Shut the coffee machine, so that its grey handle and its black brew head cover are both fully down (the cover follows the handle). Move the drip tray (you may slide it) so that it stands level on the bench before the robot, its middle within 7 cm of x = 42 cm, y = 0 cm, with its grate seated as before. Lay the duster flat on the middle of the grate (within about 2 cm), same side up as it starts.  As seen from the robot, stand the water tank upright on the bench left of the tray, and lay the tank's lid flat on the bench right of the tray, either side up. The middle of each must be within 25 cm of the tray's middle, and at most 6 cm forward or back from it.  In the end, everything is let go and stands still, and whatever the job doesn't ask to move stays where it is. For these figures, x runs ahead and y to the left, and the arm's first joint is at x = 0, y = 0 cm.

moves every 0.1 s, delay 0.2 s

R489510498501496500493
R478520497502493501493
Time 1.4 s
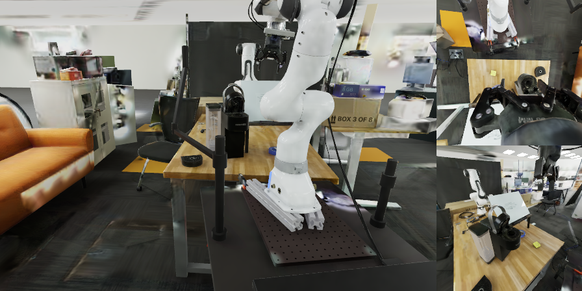C519 R561516564485597482401486506088e574456458

R459536495505487501481
R445548492507483502487
R435556488509480503476
R432559485509478504486
R433560484510478504474
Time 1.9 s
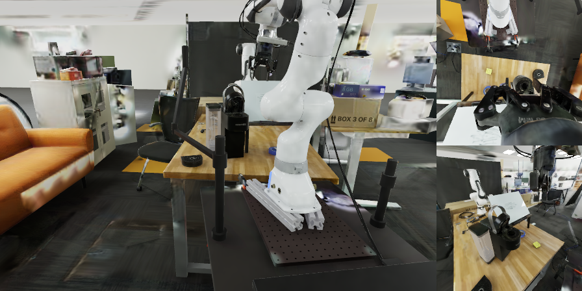C519 R547528564488598483401486491067e573456458

R435559485510478504483
R437559488511479504475
R438560491511480505482
R439561496512482505482
R440563500512483506491
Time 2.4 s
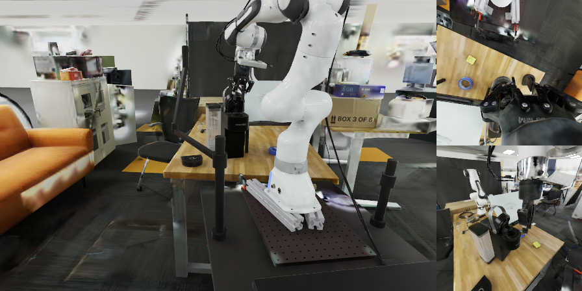C519 R522551559489599491408486462028e572456458

R442564505512485506485
R443565508513486506493
R446565512514488506487
R447566514514489507492
R449566517515490508491
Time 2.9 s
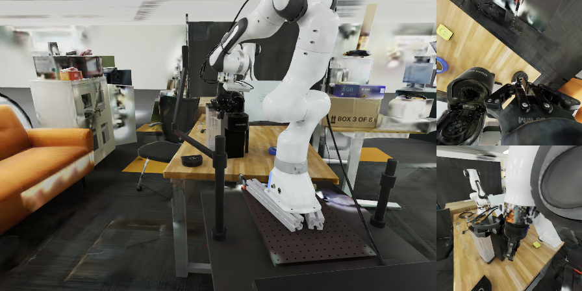C519 R500575560484598506418490443012e566457468

R450566519515492508500
R453567523516493508495
R454567525516494508500
R457567527517496508500
R459566530516498509500
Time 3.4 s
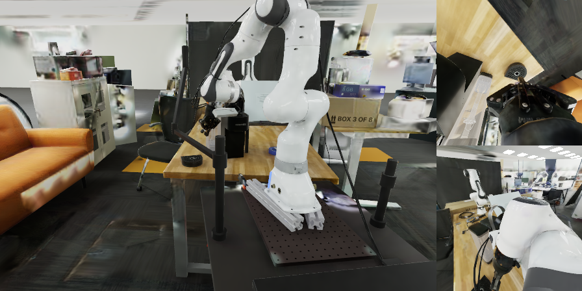C519 R483598566473593523426495433000e553462489

R463556530514499508500
R468548528513500507500
R477530523509500505500
R484515517506500503500
R490503513504500502500
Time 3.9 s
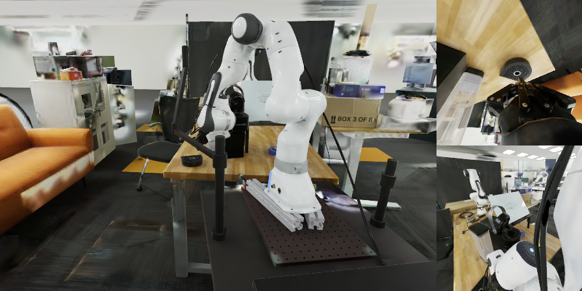C519 R472618572464586537427499432000e538476508

R493495511503500501500
R495493508
R496494506
R498496503
R499497502
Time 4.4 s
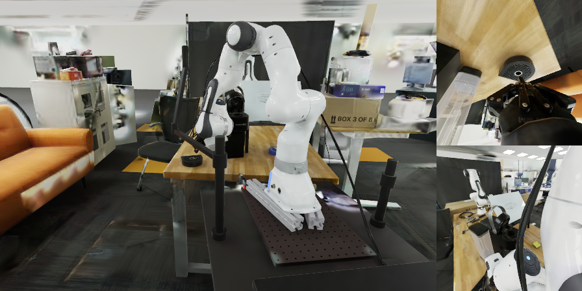C519 R470620575463584539427500432000e534480511

hold
hold
hold
hold
hold
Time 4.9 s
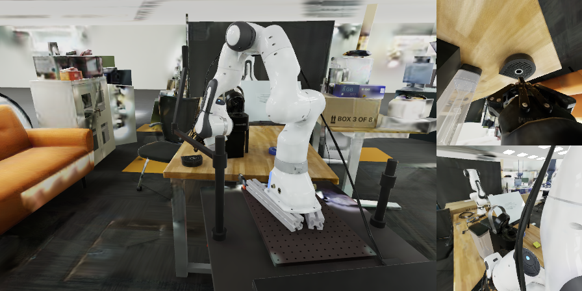C519 R469619576463584540427501431000e533480511

R495507504
R490515510
R485523515
R481531518
R484535515
R487535511
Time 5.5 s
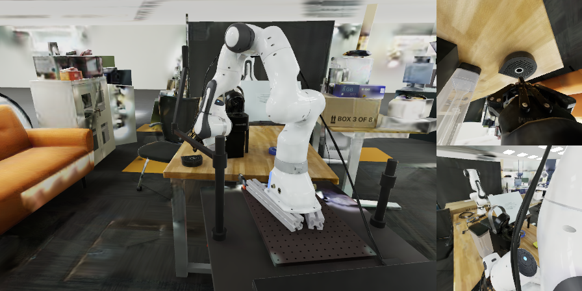C519 R467621578463584540427500432000e532482512

R491531507
R494526504
R496518503
R497512503
R497508503
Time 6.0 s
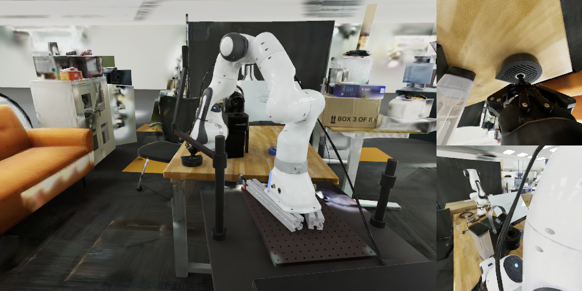C519 R464630580463584539427500432000e528490516

R498505503
R498505502
R499506501
R499506501
R499505501
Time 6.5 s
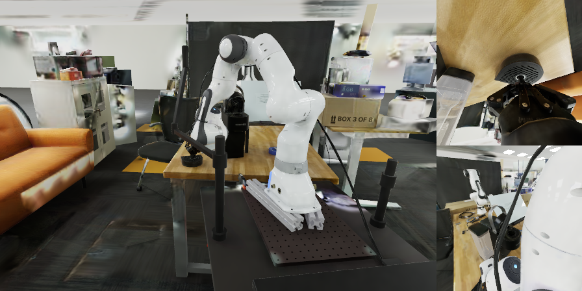C519 R464631580463584540427500432000e527491517

R499503501
hold
hold
hold
hold
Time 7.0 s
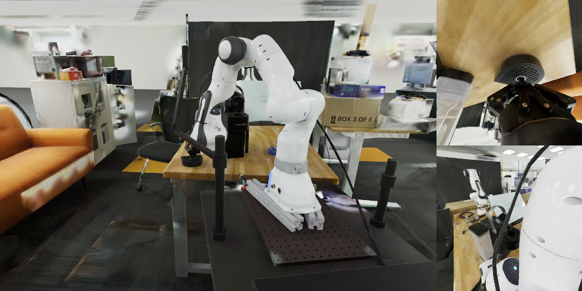C519 R463632581463584540427500432000e526492518

R505499497
R509501495499501499500
R518503491
R527505486498502498500
R540506479496504497500
R550506473494505496500
R545506475494504496500
R551506472493504495500
R554506469492505495500
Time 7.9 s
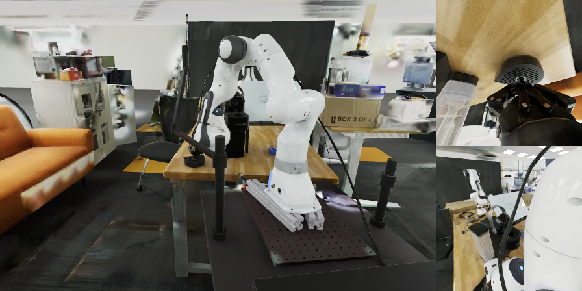C519 R470632578464584541425501434000e528491518

R547506471492504496500
R550507468492504496500
R553507466492505496500
R546506468492504496500
R549505466492504496500
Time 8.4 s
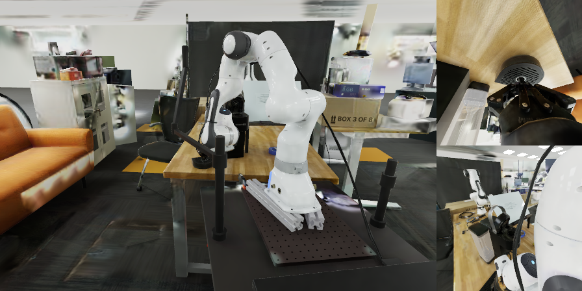C519 R483632574469586540423501437000e532487517

R552507465491505495500
R545508469492504496500
R549507469492505496500
R553507468492506496500
R547507471492506496500
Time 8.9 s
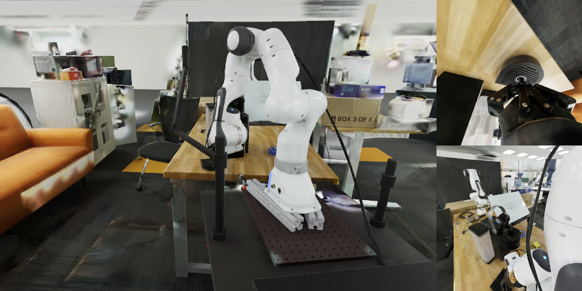C519 R494632569472588538420501440000e536484517

R552507472492507496500
R555507474491508496500
R550506476492507496500e518489498
R562507476491510496500
R565507478491511496500
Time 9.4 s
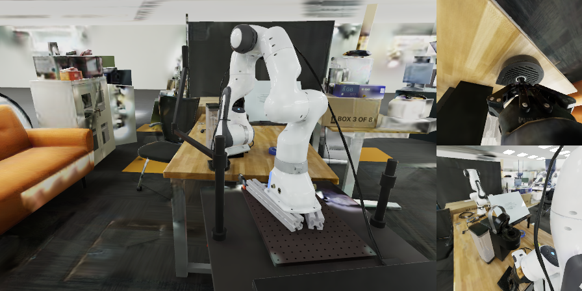C519 R504632565476590537417501445000e540481517

R553509480492510497500
R553510485492511497500
R554508488492512497500
R547510489493510497500
R552511492493511498500
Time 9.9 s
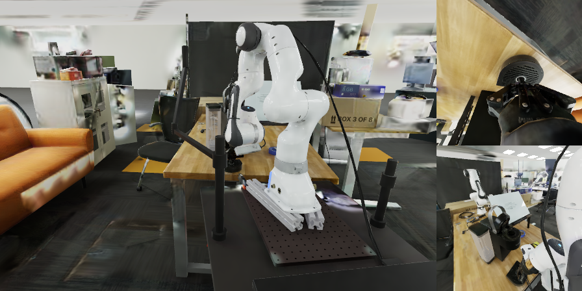C519 R520632564482591537411501454000e546479518

R554509495493513498500
R547506494493511498500
R551506495493512498500
R549505495494512499500
R544505494494511499500
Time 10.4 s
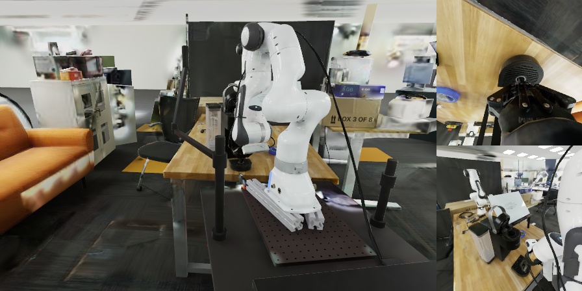C519 R534632568487592538406501466000e552478519

R540506493494510499500
R534507492495509499500
R530505491495508500500
R527506491495507500500
R523506490495506500500
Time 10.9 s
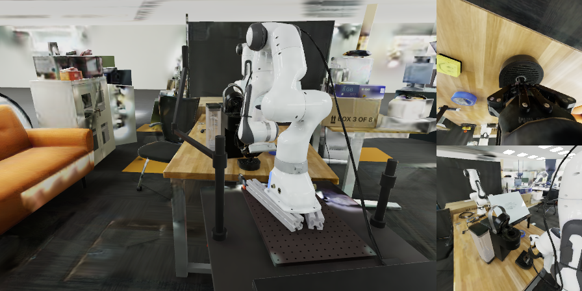C519 R547632571492592538403501477000e557478521

R521506490495505500500
R518507490495505500500
R518508490495504500500
R519507491495505500500
R520506491495505500500
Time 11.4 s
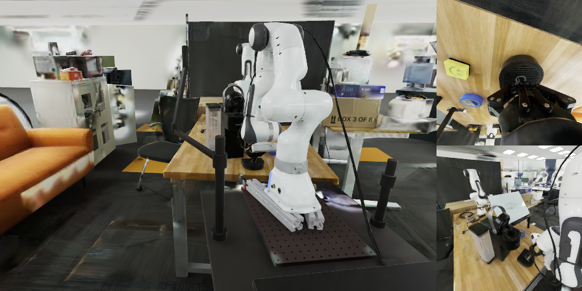C519 R551632572493592538402500481000e560478521

R518504491495504499500
R514504490495503499500
R511503490495502500500
R509503490495502500500
R509503490496502500500
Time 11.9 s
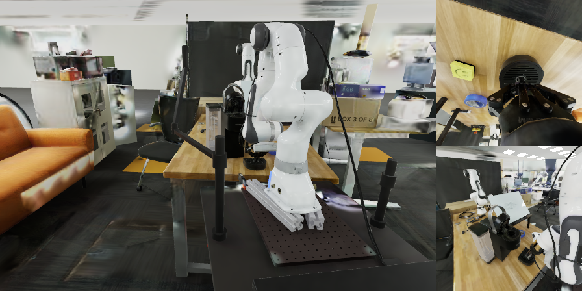C519 R554632572494592538401500484000e561478521

R500500500500500500500
hold
hold
hold
hold
hold
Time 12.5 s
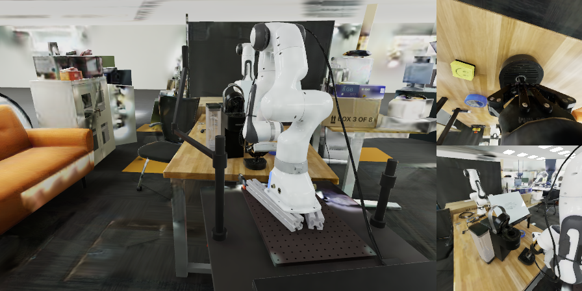C519 R554632573494592539401500484000e561478521

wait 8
R501500499
R502500499
R501500499
R501500499
hold
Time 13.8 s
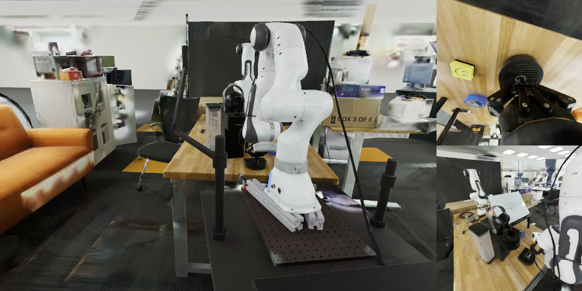C519 R554632573494592539401500484000e562477521

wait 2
R502491499
R502482499
R511476500498503500514
R519471500495506500511
R536467501492511500529
R548463501489516501520
R561468500487519501539
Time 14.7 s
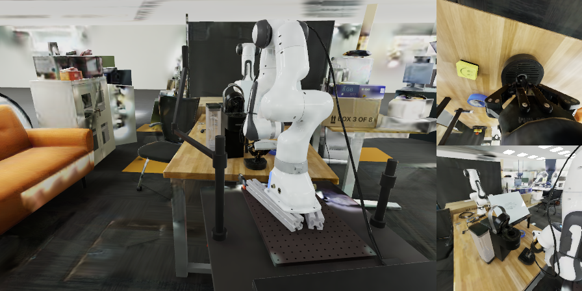C519 R558629573496594535401500488014e565473516

R569473500486522502530
R570485502486522502537
R569496504486521502528
R556503505489517501526
R543507506490514501517
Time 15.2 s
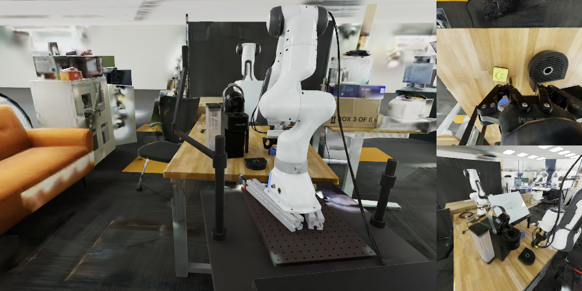C519 R584623572502598518401499513060e576466505

R523506506494509500507
R511505506496505500500
R504502506498503500500
R502500505498503500500
R502498505498503500500
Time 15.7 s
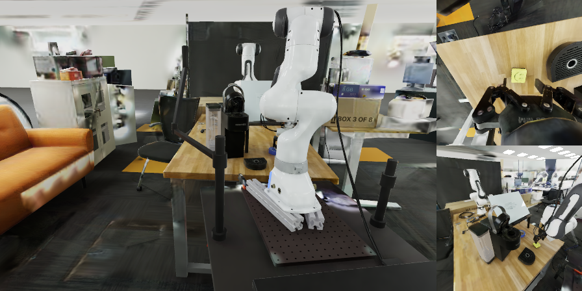C519 R594625572502599511403500523077e581467506

R502498505
R501498505
R501498503
hold
hold
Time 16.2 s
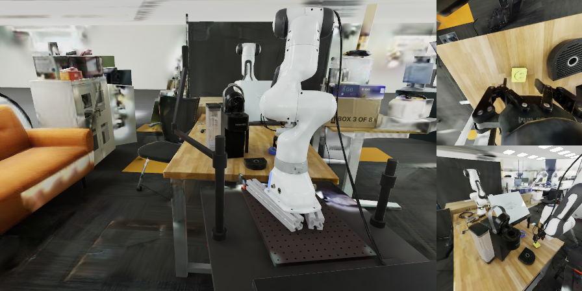C519 R595625573502599510403500525077e581467506

hold
hold
hold
hold
R499509501
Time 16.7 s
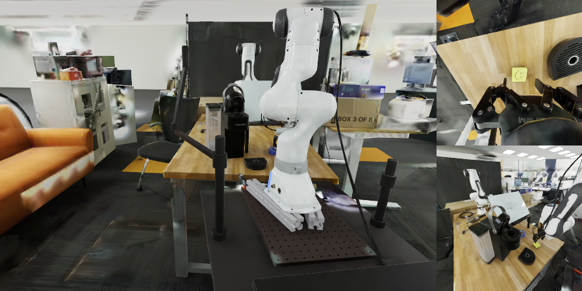C519 R595625573503600509403500526077e581467507

R499519502
R499526503501499500500
R500531506
R501530508
R502528508
R502524509
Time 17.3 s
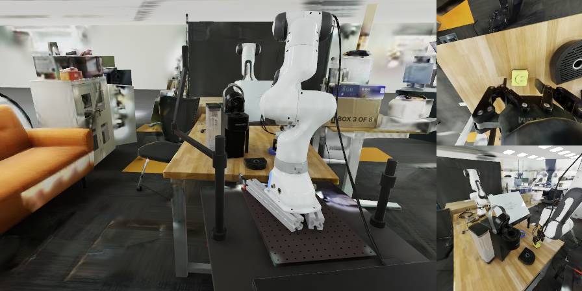C519 R594631573502600508403500525077e582471512

R501519509
R501515508
R501511507
R501507506
R501504506
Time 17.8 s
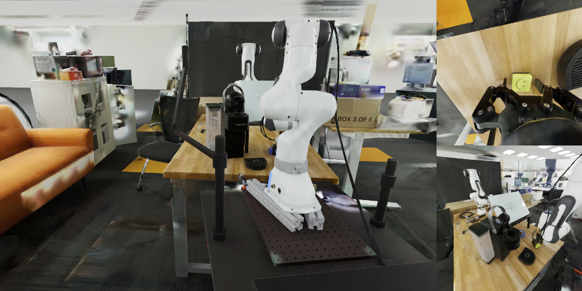C519 R595638574502600508403500525077e583476518

R500502505502499499460
R500501505502499499460
R500501504502499499460
R500501504502500500460
R501501503502500500460
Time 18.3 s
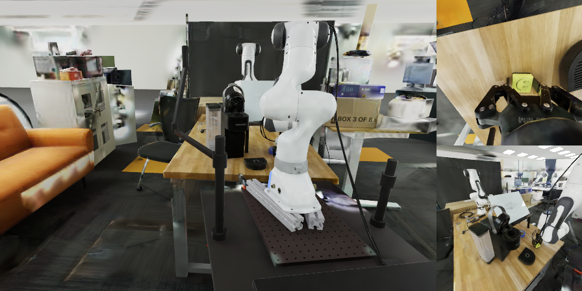C519 R595639574503600508403501524054e583477520

R501501502502500500460
R501501501501500500460
R501501500501500500460
hold
hold
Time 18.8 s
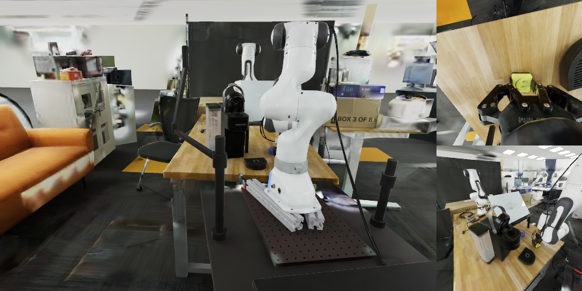C519 R595639575503599510403501524049e583477520

R500501498
R500501498
R500489498
R500477498
R500465497
R499454497
R498459494
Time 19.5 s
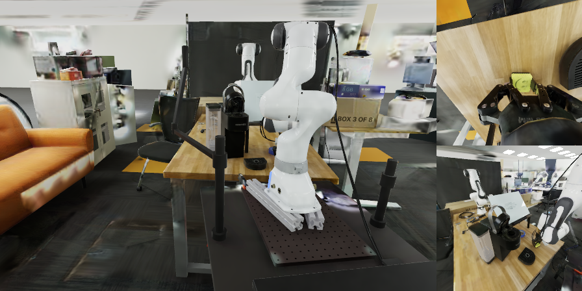C519 R595638576503599511403500524049e582476519

R497468493
R496479491
R496487491
R496490491497499501490
R496491493
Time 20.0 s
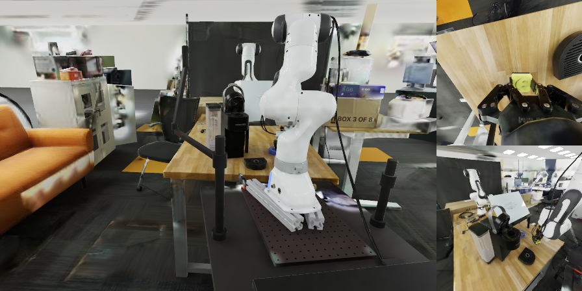C519 R596629577504599512403501525049e581471512

R497490495
R499492497
R500494498
R500498499
hold
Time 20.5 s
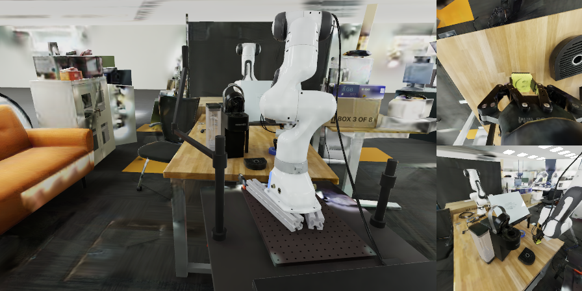C519 R595627575503599510403501524049e581469510

R500503500
R500503501
R500503501
R500502502
R500502502
R500502502
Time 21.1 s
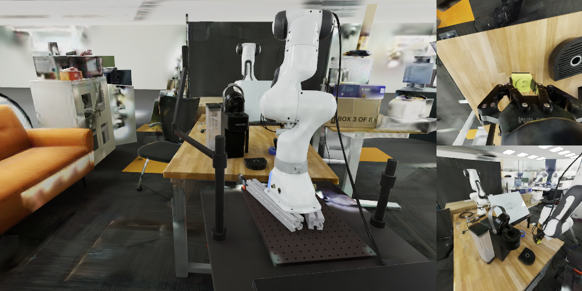C519 R595627575503599510403501524049e581468509

R500502502
R500502502
R500502502
R500502502
R500501503
R500501503
R500500503
hold
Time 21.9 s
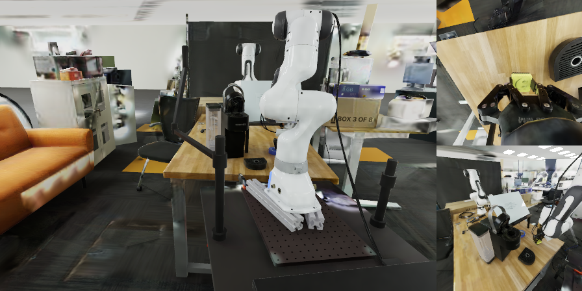C519 R595627575503600509403500524049e581469509

hold
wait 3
R487498498501498500490
R475495496501496500490
R454492493501493500490
R438489488501492500490
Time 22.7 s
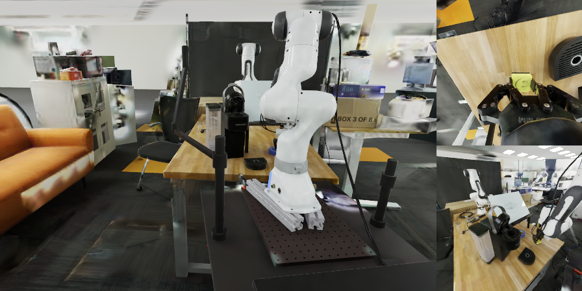C519 R593627575503599510402500522049e579469509

R428488485502491500490
R424487483503492500490
R433490482504493500490
R442494483505494500490
R460501485503496499490
